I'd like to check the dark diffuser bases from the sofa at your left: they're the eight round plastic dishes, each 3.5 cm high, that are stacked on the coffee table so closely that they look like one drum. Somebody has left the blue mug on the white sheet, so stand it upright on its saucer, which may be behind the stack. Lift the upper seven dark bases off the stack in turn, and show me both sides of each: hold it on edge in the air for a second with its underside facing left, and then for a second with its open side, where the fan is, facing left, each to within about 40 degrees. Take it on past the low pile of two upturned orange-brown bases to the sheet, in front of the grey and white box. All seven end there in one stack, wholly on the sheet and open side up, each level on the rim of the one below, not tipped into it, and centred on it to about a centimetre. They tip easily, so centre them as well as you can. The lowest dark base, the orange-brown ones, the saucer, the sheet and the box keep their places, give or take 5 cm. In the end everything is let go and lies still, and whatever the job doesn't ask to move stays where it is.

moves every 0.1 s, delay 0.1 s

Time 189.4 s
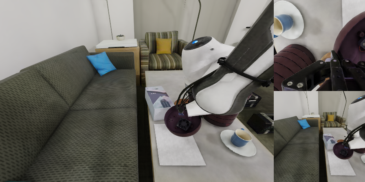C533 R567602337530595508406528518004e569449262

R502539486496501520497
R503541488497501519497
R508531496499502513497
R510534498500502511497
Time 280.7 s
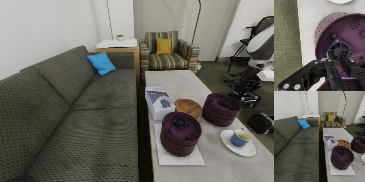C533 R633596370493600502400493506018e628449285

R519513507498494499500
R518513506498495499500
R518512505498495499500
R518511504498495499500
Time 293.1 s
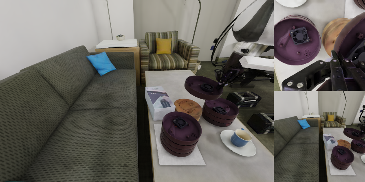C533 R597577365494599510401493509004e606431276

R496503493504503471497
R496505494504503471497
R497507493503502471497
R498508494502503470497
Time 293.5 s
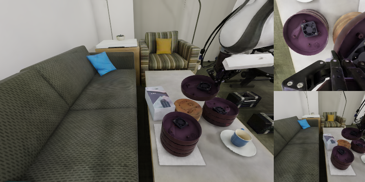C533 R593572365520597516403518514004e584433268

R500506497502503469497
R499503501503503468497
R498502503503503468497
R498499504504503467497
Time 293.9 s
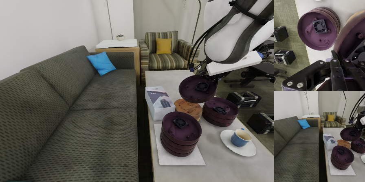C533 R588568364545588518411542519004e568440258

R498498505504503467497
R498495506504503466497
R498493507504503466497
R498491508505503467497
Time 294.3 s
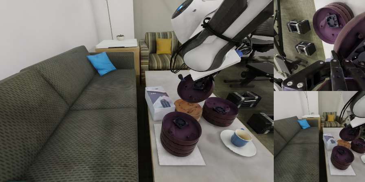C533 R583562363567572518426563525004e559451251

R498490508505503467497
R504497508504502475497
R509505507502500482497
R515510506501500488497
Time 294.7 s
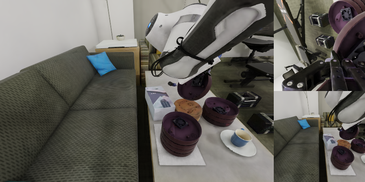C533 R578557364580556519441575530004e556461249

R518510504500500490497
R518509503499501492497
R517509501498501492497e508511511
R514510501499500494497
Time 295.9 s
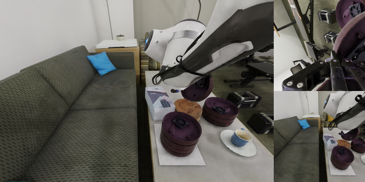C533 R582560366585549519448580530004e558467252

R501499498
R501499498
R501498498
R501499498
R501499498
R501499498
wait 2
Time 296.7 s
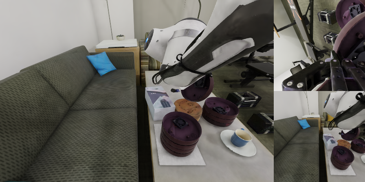C533 R583560365585549519447580530004e558466252

hold
hold
hold
R498505494499499506497
R496509487497499512497
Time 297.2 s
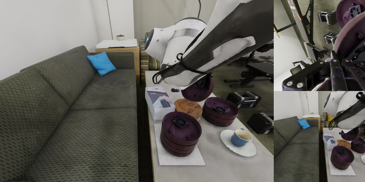C533 R583560365585550519447579530004e558464252

R493514479496499520497
R492516472494499525497
R490517467493500528497
R490516463492499529497
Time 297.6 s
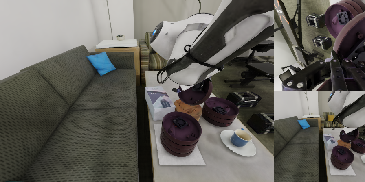C533 R580565360574565519433569526004e557455250

R489517462491499530497
R489517462492499530497
R489518463492500530497
R490518466493500530497
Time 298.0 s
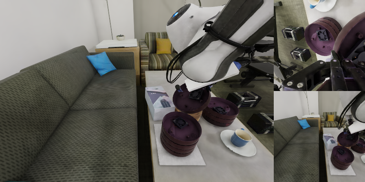C533 R575573349553584514416550521004e560442250

R490519469493500530497
R491520472494501529497
R492522475494501528497
R493523478495501527497
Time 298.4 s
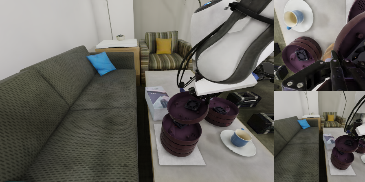C533 R568581338527596507405526517004e568433255

R500515488497501519497
R503515493498502516497
R505516495499502514497
R504519495499502513497
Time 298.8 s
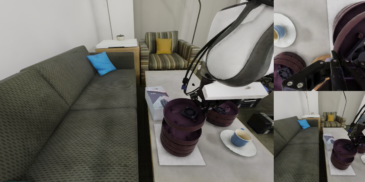C533 R564586332509600502401508515004e578430262

R508517498500503509497
R512516502500503507497
R514517505501503505497e518511517
R514518506501503505497
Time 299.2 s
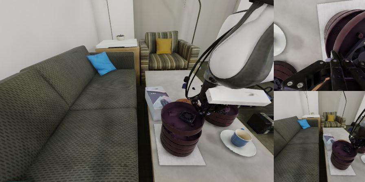C533 R561589329499600501401499515004e584430267

R516520507501503504497
R518522507501502503497
R518523507
R518523507501502502497
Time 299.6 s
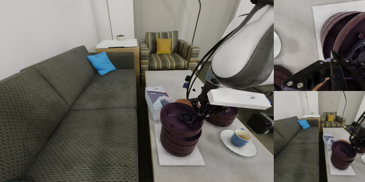C533 R561591328494600500401494516004e587431270

R517522508
R517519509
R518517510
R517515511
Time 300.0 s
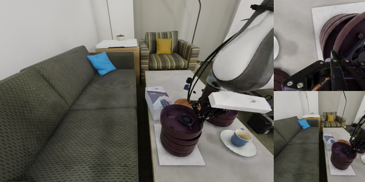C533 R561593327493600500401493516004e589433271

R517515511
R517515511
R518515511
R516514510
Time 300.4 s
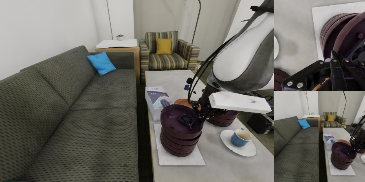C533 R562594328493600500402493516004e590434272

R511511508
R505506505
R500501502
R498498500
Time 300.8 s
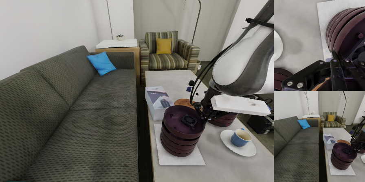C533 R566597330493600501402493518004e590436273

R498497499
R498497498
R499497498
R500497498
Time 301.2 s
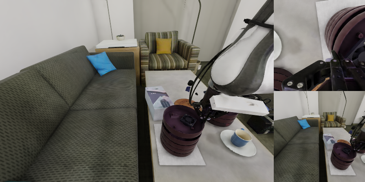C533 R565597330493600501402493517004e590437273

R501497499
R502497499
R502497499
R501498499
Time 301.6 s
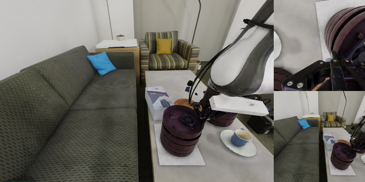C533 R565597330493600501402493517004e590437273

R501498498
R500498498
R500498498
R501498497
R501499497
R501499497
hold
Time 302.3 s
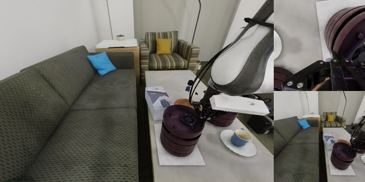C533 R565597330493600501402493517004e590436273

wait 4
R500504500
R500507500
R500507500
R499510501
R499513501
R499513501
R499513502
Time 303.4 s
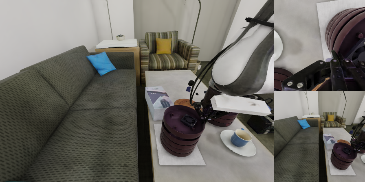C533 R565597329494600501402494517004e590436273

R498511503
R498510504
R498509504
R498509504
R497509505
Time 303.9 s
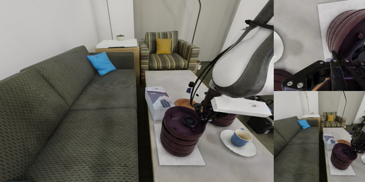C533 R566598329494600500402494517004e589437273

R497507505
R498505504
R498502503
R499502501
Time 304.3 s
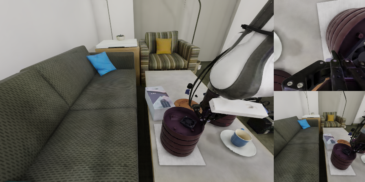C533 R565599330494600501402494517004e589438274

hold
hold
hold
hold
hold
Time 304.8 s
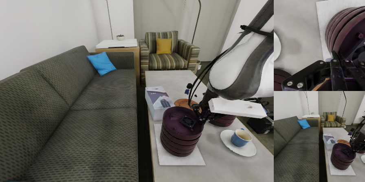C533 R565600330494600501402493517004e589439274

hold
hold
hold
hold
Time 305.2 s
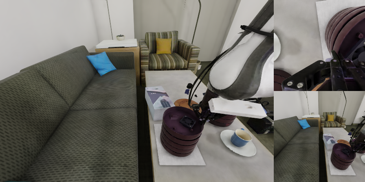C533 R565600330493600502402493518004e589439274

hold
R501501499499500500515
R501501499499500500515
R501501499499500500513
R500498502
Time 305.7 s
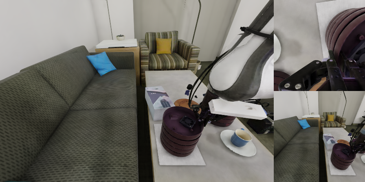C533 R565601329493600501402493518019e590439274

R499495504
R499494503
R500495501
R501495499
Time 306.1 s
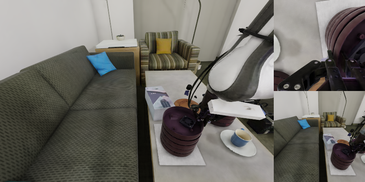C533 R565601330493600501402493518018e590440274

R501496498
R501496498
R501496498
R501496498
R501484497
R502473497
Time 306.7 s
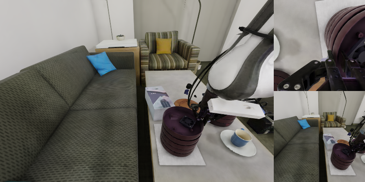C533 R564600331493600501402493518018e590438274

R505462498
R508455498
R520467504500498499500
R532482509500497498500
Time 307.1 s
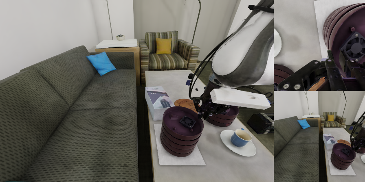C533 R565589332492600501402492518018e592432272

R541498514500496498500
R546510517499495499500
R546515520500494499500
R543518523500494499500
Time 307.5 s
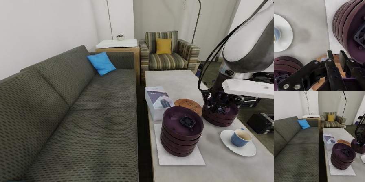C533 R578588337493600500402493517018e598429273

R539520525500494500500
R535522527500494500500
R535523528501494500500
R534524529501493501500
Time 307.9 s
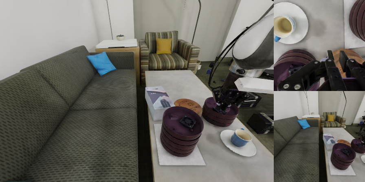C533 R592590343494600500401494515018e605432277

R535524529501493501500
R535524530501494501500
R536524530501494500500
R535524530500494500500
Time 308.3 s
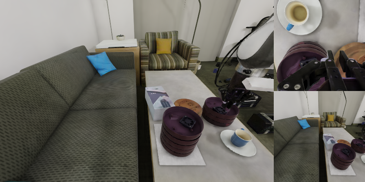C533 R604594350494600500401494512018e613437280

R535524530500494500500
R536524531501494500500
R538524531501494500500
R538525531501494500500
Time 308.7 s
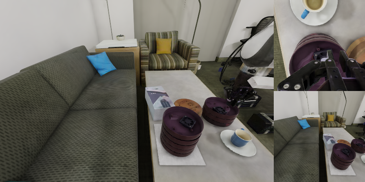C533 R616597357493600499401493509018e619443283

R539525531501494500500
R538525531501494500500
R526522524501494500500
R523522523501494499500
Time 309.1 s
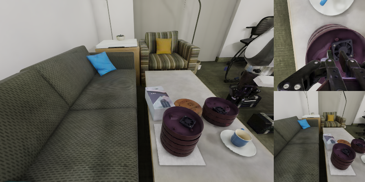C533 R628600363493600499400493507018e626449285

R520521521501495499500
R519521521501495499500
R516519517501495499500
R515519515501495499500
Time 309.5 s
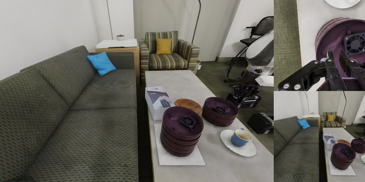C533 R633602367492600499400493505018e629454285

R513519513501495499500
R511519512501495499500
R510518511501496499500
R510518510501496499500
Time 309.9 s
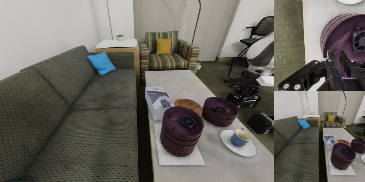C533 R637604370492600499400492504018e631458285

R509517510501496499500
R509517509501496499500
R508516509501496499500
R506515507501496499500
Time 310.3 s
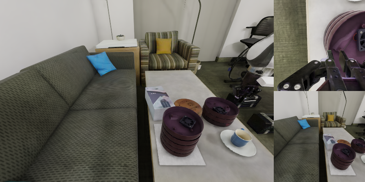C533 R639605371492600499400492504018e632460286

R504514506501496499500
R502513505501496499500
R501512504501496499500
R501512503501496499500
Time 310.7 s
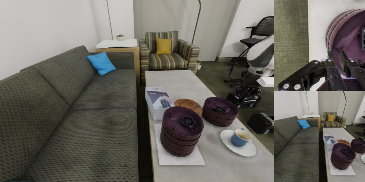C533 R640606372492600499400492504018e633462286

R501511503501496499500
R500510503501497499500
R500508503
R500504503
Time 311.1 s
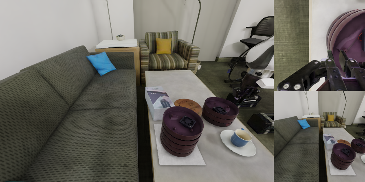C533 R640608372493600499400493501018e633464286

R500501502
R499499502
R499498501
hold
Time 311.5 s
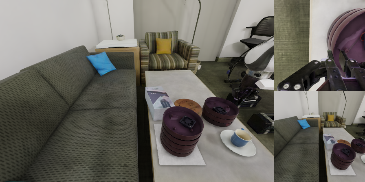C533 R640609373493600500400493500018e633465286

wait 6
R499506498
R499511498
R499515498
R500515500
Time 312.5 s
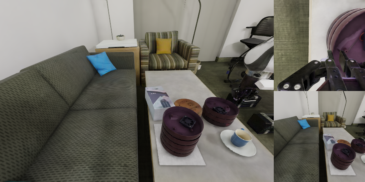C533 R640610372493600499400493500018e632466286

R500514503
R500513505
R501513506
R501514506
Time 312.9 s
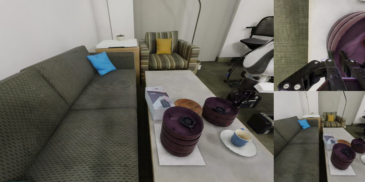C533 R639613371493600499400493500018e632469285

R501514506
R501513505
R501510505
R501507505
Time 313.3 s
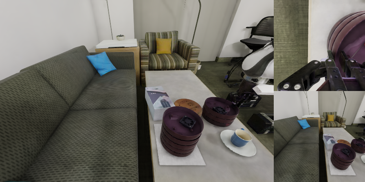C533 R639616371493600499400493500018e632471285

R501505506
R501504506
R501503504
R501503502
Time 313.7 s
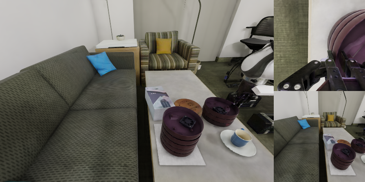C533 R640617372493600500400493500018e632473285

hold
hold
hold
hold
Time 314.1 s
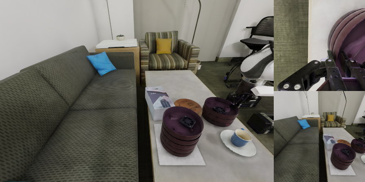C533 R640617373493600500400493500018e632474285

hold
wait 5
R500499499499500500483
R500499499499500500483
R500499499499500500486
